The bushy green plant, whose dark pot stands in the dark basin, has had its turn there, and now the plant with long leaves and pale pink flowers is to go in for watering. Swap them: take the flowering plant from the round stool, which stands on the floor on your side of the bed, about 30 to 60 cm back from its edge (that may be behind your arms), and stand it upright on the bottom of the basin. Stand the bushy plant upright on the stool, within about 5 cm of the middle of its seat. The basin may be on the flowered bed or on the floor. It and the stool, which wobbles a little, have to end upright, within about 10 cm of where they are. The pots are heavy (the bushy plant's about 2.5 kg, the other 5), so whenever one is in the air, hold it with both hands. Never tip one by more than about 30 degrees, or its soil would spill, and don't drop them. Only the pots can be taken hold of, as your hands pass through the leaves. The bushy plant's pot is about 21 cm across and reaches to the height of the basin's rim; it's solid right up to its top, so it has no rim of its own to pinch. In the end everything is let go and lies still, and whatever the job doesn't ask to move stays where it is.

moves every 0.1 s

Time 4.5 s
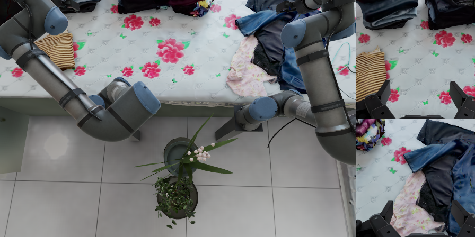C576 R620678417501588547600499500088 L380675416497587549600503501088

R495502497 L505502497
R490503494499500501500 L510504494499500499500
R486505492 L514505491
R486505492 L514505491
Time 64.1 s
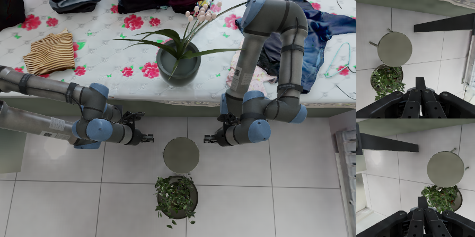C576 R532729280452588500588548500000 L470729280548588500588452500001

R500508486500500499500 L499508485
R500508486 L500507485500500501500
R500508485 L499508485
R500508485 L499507485
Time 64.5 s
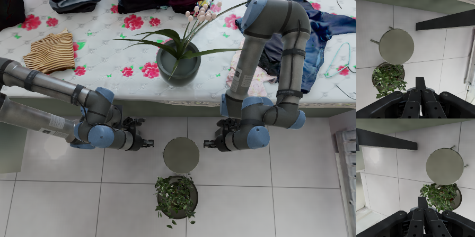C576 R532732274453588500588547500000 L470732275547588500588453500001

R500509486 L499508486
R500510486500500499500 L499509486
R499510486 L499509486
R500510486 L498510486500500501500
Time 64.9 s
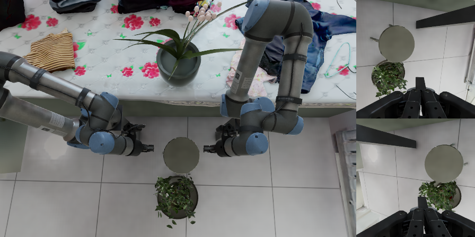C576 R532735269454589500589546500000 L470735270547588500588453500001

R500509487 L499510486
R500510487 L499510486
R500510486501500499500 L500509486
R500510486 L499508486500500501500
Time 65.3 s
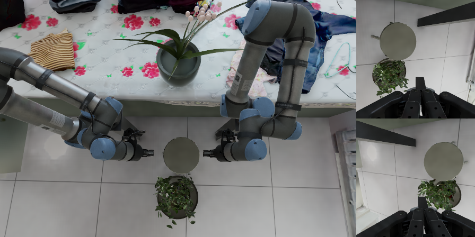C576 R532738264454589500589546500000 L470738265546589500589454500001

R500509486 L500509487
R500509487 L499509487
R500510487499500499500 L499511487
R500510487 L499511487
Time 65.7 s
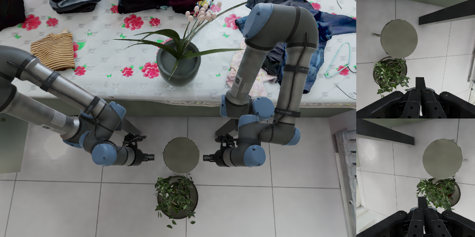C576 R533742259455589500589545500000 L470741260546589500589454500001

R500511487 L499511487500500501500
R500511487 L499510487
R500511487 L499510486
R500511487501500499500 L500510487
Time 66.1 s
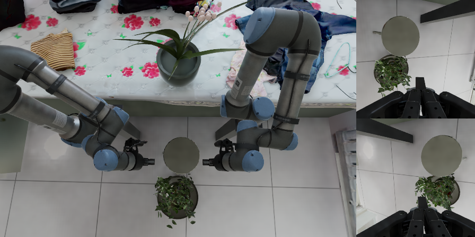C576 R533745255455590500590545500000 L470745255545589500589455500001

R500511488 L500510487
R500511487 L499511488500500501500
R500511488 L499511488
R500512488 L499512488
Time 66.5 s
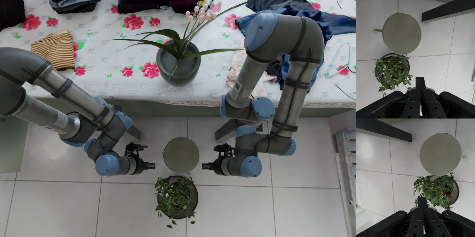C576 R533749250456590501590544500000 L469749251544590500590456500001

R500512488499500499500 L500512488
R500512488 L499512488
R500512488 L500511488500500501500
R500512488 L499511488
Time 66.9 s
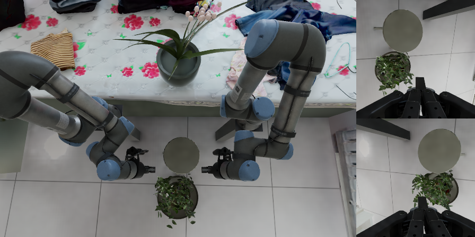C576 R533754246457590500590543500000 L470753246543590500590457500001

R500512488 L500512489
R500512488500500499500 L499513489
R500512489 L500513489
R500512489 L499512489500500501500
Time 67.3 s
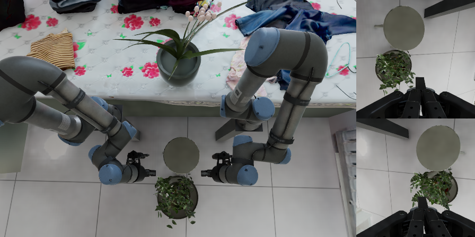C576 R533758242458591500591542500000 L469758242543590500590457500001

R500512489 L499512489
R500513488 L499512489
R500513488500500499500 L499513489
R500512489 L500513490
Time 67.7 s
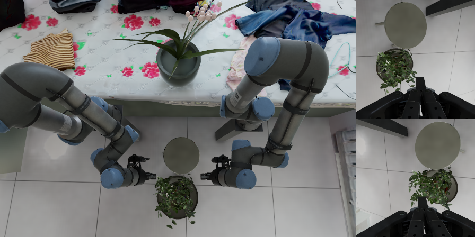C576 R533763238458591500591542500000 L469762238542591500591458500001

R500512489 L500513490500500501500
R500513490 L500513490
R501514489 L499513490
R501513490500500499500 L499514490
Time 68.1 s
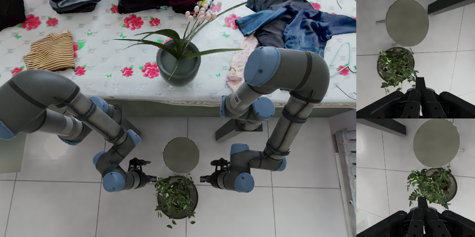C576 R533768235459591500591541500000 L469767235541591500591459500001

R500513489 L499514490
R500513490 L499514490500500501500
R500513489 L499514491
R500513490 L500513491
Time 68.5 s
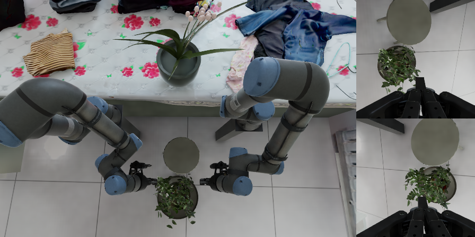C576 R533772231459591500591541500000 L469772231541591500591459500001

R500513489500500499500 L499514491
R500514490 L500513490
R500514490 L499514491500500501500
R500514491 L500514490
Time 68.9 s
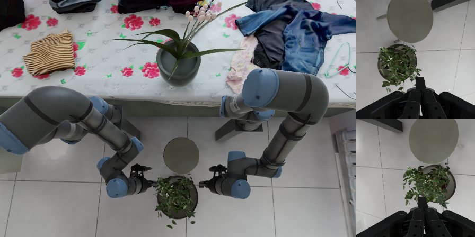C576 R533777228460592500592540500000 L469777228540592500592460500001

R500513490500500499500 L499514491
R501513490 L499514490
R501514490 L499514491
R500514490 L499514491501500501500
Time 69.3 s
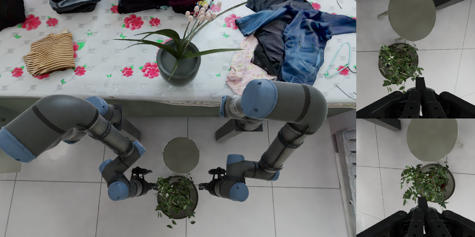C576 R533782225461592501592539500000 L469782225540592500592460500001

R500514490 L500514491
R500514490499500499500 L500514491
R501514490 L499515491
R500514490 L499514491
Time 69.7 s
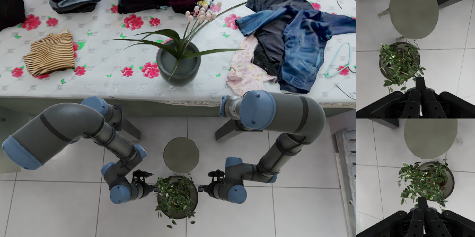C576 R533787221461592500592539500000 L469787221539592500592461500001

R500513490 L499514491500500501500
R500514490 L500514491
R501513490500500499500 L499514491
R500514490 L499514491
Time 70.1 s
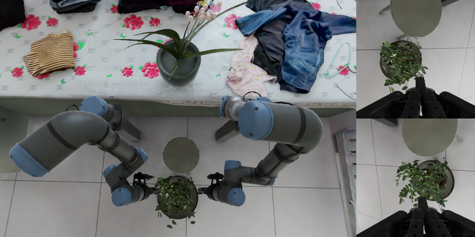C576 R533792218462592500592538500000 L469792218538592500592462500001

R500514490 L499514491
R500515491 L500514491500500501500
R500514491 L499514491
R501514491500500499500 L499515491
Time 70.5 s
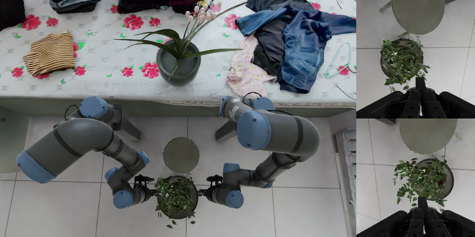C576 R533797215462593500593538500000 L469797215538593500593462500001

R500514490 L499515491
R500515491 L500515492
R500514491 L499514492
R500514491500500499500 L499514492500500501500
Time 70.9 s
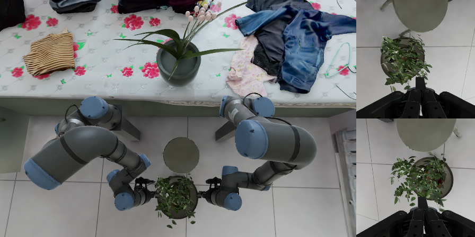C576 R533802212463593500593537500000 L469802212537593500593463500001

R501514491 L499514492
R500515491 L500515492
R500515492 L499516492
R500515492 L499515492
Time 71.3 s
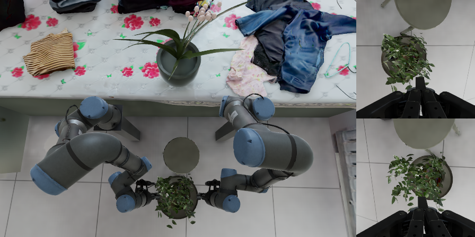C576 R533807209464593500593536500000 L469807209537593500593463500001

R501515492500500499500 L499515492500500501500
R501515492 L499515493
R501515491 L499515492
R500515492 L499515493
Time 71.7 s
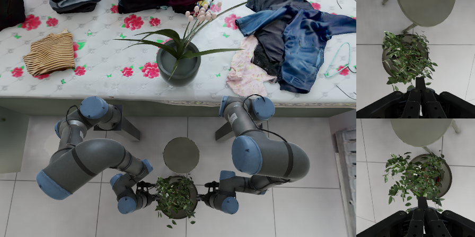C576 R534813206464593500593536500000 L469812206536593500593464500001

R500515492 L500515492500500501500
R500515492500500499500 L500515493
R500515492 L499515493
R500515492 L498516494
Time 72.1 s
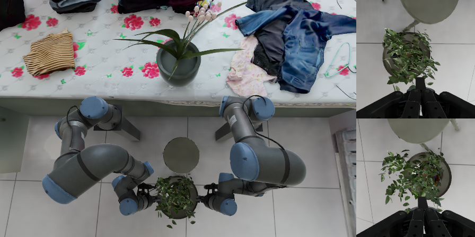C576 R534818203465594500594535500000 L469818203535594500594465500001

R500515493 L499516494
R501515493 L500516493500500501500
R501516493500500499500 L500515493
R501516493 L499515493
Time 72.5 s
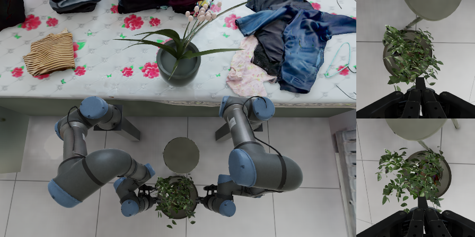C576 R534823201466594500594534500000 L469823201534594500594466500001

R500516493 L498516494
R500515493 L499516494
R500516493500500499500 L500516494500500501500
R501516493 L500516495
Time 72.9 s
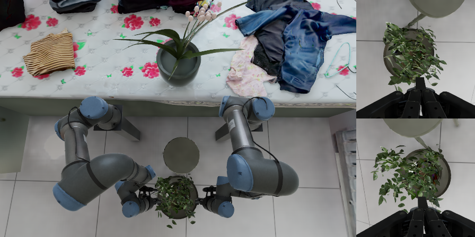C576 R534829198466594500594534500000 L469829198534594500594466500001

R501516494 L499516494
R500515494 L499516495
R500516494 L499516494
R500516493500500499500 L500516495500500501500
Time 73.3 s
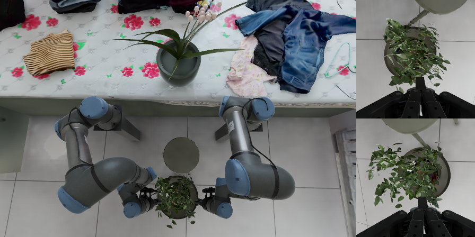C576 R534834196467594500594533500000 L469834196533594500594467500001

R501516494 L499517495
R501516494 L499516495
R500516495 L499517495
R500516494500500499500 L500516495
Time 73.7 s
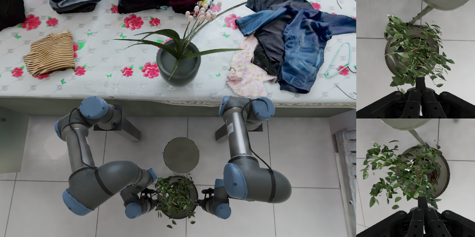C576 R534840194468595500595532500000 L469840194533594500594467500001

R501516495 L500517495500500501500
R501517495 L500516496
R500517495 L499516495
R500516494 L499516496
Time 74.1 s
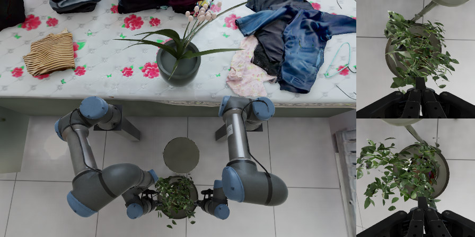C576 R534846192468595500595532500000 L469846192532595500595468500001

R501516495500500499500 L499516495
R501516496 L499517496500500501500
R501516496 L499517497
R500516496 L499517497
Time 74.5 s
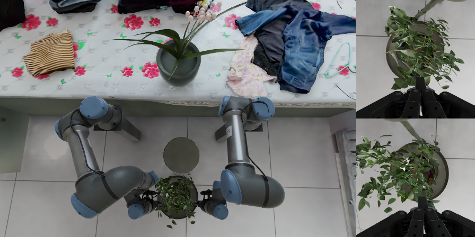C576 R534851191469595500595531500000 L468851191531595500595469500001

R500517496500500499500 L500516497
R500517495 L500516496500500501500
R500517496 L499517496
R500516496 L499517496
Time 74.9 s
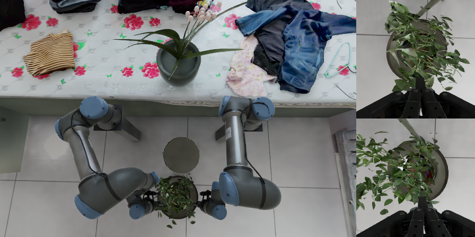C576 R534857189470595500595530500000 L469857189531595500595469500001

R501517496 L499517497
R501517496500500499500 L499517497
R501517496 L499517498500500501500
R500516497 L500517498
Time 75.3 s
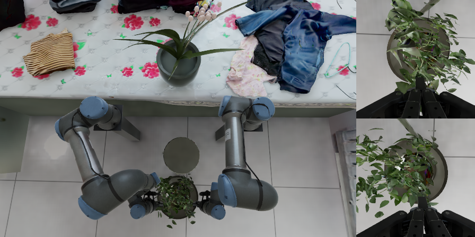C576 R534863188471596500596529500000 L468863188530595499595470500001

R500516497 L500517497
R500517497500500499500 L500518498
R501517497 L499517498501500501500
R500517497 L499517498
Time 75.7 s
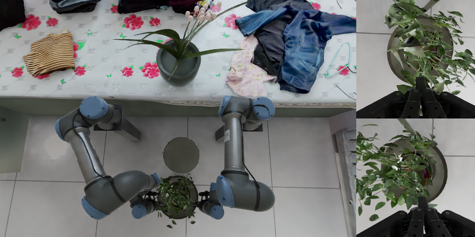C576 R534869187471596500596529500000 L469869187529596500596471500001

R500517498 L499517498
R500517497 L499518498
R501517498500500499500 L499517498500500501500
R501517498 L499517498
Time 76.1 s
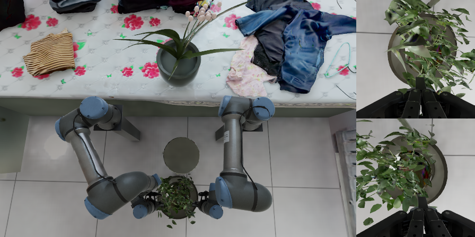C576 R534875186472596500596528500000 L468875186529596500596471500001

R501517498 L499517499
R500517498 L500517499
R500517498 L500517499
R500517498500500499500 L499517499500500501500
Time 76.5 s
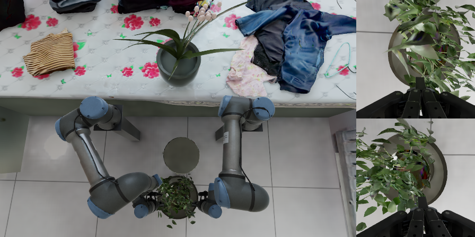C576 R534881185472596500596528500000 L468881185528596500596472500001

R500517499 L499517499
R500517499 L499517499
R501517500 L500518500
R501517499500500499500 L499518500500500501500
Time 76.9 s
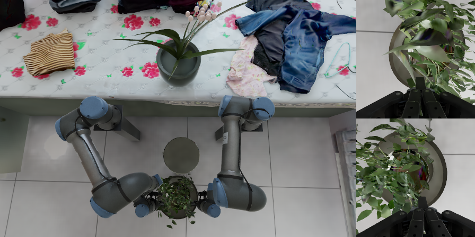C576 R534887185473596500596527500000 L468887185528596500596472500001

R501517499 L500517500
R500517499 L500517500
R500517499 L500517500
R500517499 L499517499500500501500
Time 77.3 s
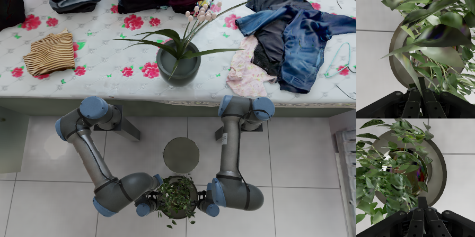C576 R534893184474596500596526500000 L468892184527596500596473500001

R501518499 L499517500
R501518500 L499518501
R501518501 L500518502
R501517500 L500518501
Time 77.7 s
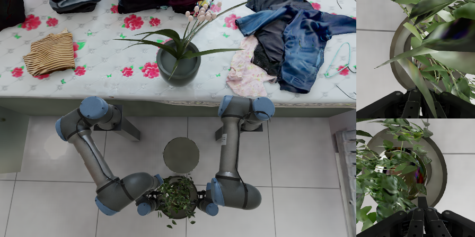C576 R534899184474596500596526500000 L468899184526596500596474500001

R501517500 L500517501
R501517499 L500517500
R501517500 L500517501
R501517500 L500518501
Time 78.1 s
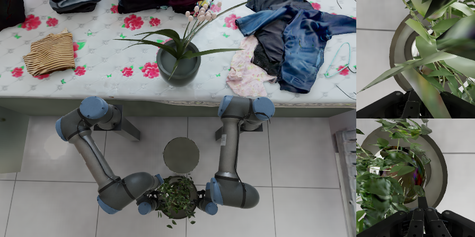C576 R534905184474596500596526500000 L468904184526596500596474500001

R501517501 L499518502
R501517500 L499518502
R501517501 L500517501
R501517500 L500517501
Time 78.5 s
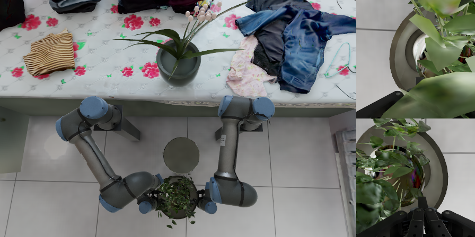C576 R534911184474596500596526500000 L468910184526596500596474500001

R501518501 L500517501
R501518501 L499518502
R501518501 L500518502
R501516501 L500517502
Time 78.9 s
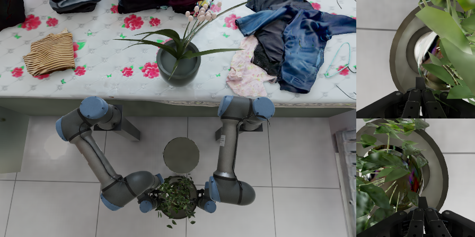C576 R534917184474596500596526500000 L468916184526596500596474500001

R501511500 L500511501
R501510501 L499510501
R501510500 L499510501
R501513501 L499513502
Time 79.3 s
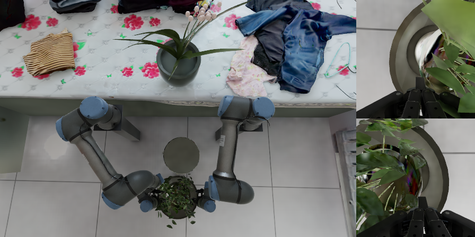C576 R534920184474596500596526500000 L468920184526596500596474500001

R501511500 L499512501
R501510501 L500511501
R501509500 L500510501
R501509501 L499508502
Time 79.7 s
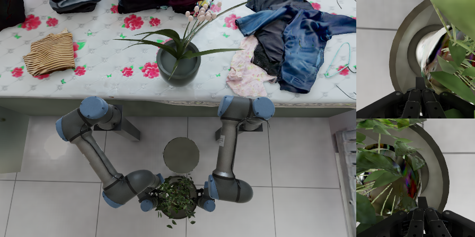C576 R534924184474596500596526500000 L468924184526596500596474500001

R501508500 L499508502
R501507501 L500507501
R501506500 L500507501
R501506501 L500506501
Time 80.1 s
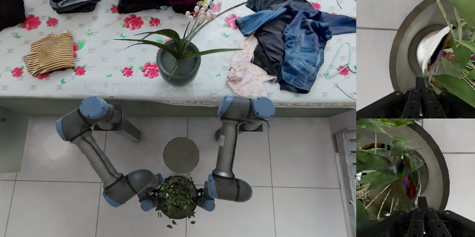C576 R534926184474596500596526500000 L468926184526596500596474500001

R501506500 L500505502
R501505501 L500505501
R501504500 L500504502
R501504500 L499504501
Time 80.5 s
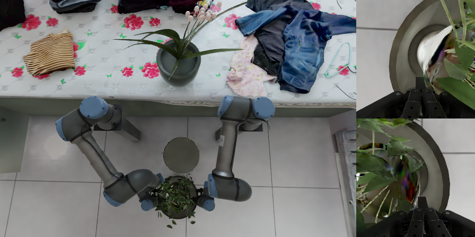C576 R534928185474596500596526500000 L468927184526596500596474500001

R500504500 L499504501
R501504500 L500504501
R501503501 L500504501
R501503501 L499503501
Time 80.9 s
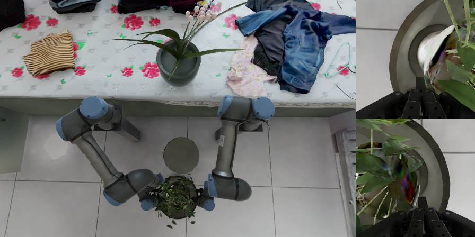C576 R534929185474596500596526500000 L468929184526596500596474500001

R501503501 L499504501
R500504500 L499504502
R500504500 L500504501
R501504500 L500503501
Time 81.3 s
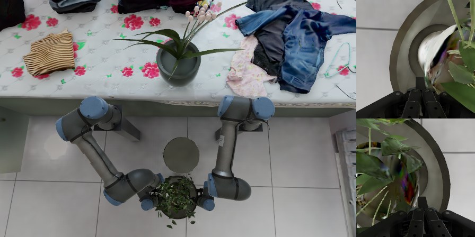C576 R534930184474596500596526500000 L468930184526596500596474500001

R501503501 L500503501
R501503501 L499503502
R501502500 L500503501
L500502501
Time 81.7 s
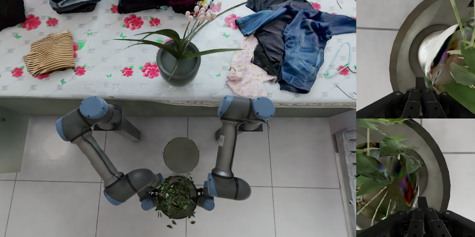C576 R534930185474596500596526500000 L468930184526596500596474500001

hold
hold
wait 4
R499506500498506500500 L501506500498494500500
R499512500496511500500 L502512500497488500500
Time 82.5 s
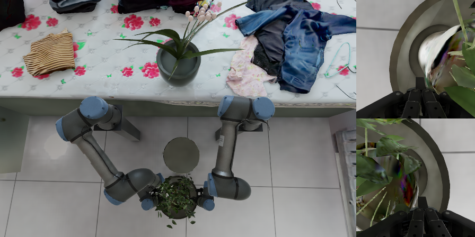C576 R534932184474596500596526496000 L468932185526597500596474504001

R499514500496513500500 L503513499496487499500
R499514500496513501500 L503513499496487499500
R498514500496514501500 L503513499496487499500
R498513500496513502500 L503513499496487499500
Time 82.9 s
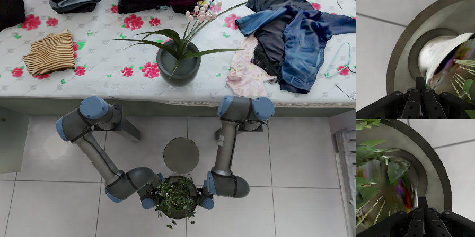C576 R534937184473596499594526478000 L469937185527596499594473521001

R499513500496513501500 L503513499496487499500
R498514500496514502500 L503514499496486499500
R499513500497513501500 L503512499496487499500
R498512500497512501500 L502512500497488499500
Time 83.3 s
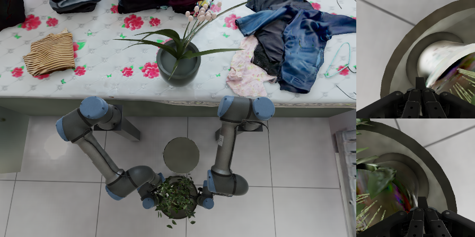C576 R534941184472596500589526462000 L470941185529596500589474537001

R498511500497511501500 L502511500497489499500
R498512500496512501500 L502512499496488499500
R498508501498508501500 L502508499497492499500
R499507500498507501500 L502508499497492499500
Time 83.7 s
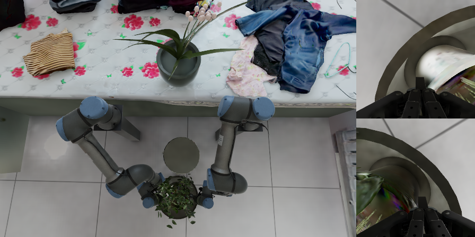C576 R533945184471596500583525450000 L471945185530595499583474549001

R498508500498507501500 L502507499498492500500
R498509500497509501500 L501509500498491500500
R498508501498508501500 L501507499498492500500
R498507501498507501500 L502507499498493499500
